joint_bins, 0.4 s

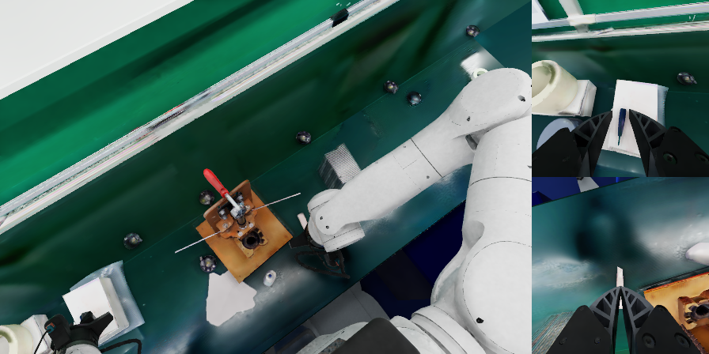R joints -10 -34 -43 -127 -38 9 56, 221 -184 57, 6 -1 -100, 22 98 1, 0. L joints 121 -40 -94 -122 -71 43 42, 354 369 111, 55 17 -81, 12 -98 -13, 35. Camera 148 12 975, 28 -19 -94, -57 -82 0

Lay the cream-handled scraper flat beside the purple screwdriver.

122 124 128 136 127 128 123 85 128 128 128 128 128 128 128 101
